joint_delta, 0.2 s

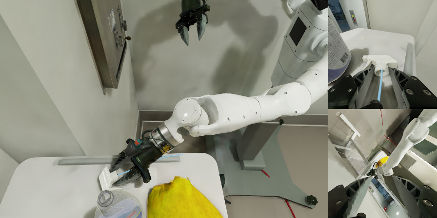R joints 39 -88 -60 -46 -32 -50 -67, 523 154 230, -5 90 -44, -68 29 67, 49. L joints 12 -52 -42 -29 -62 36 16, 751 575 17, 76 39 -52, 46 -89 0, 32. Camera 598 825 651, 2 -63 -77, -100 -4 0

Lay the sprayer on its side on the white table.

R500499498500502501499501 L501500500499500500500468
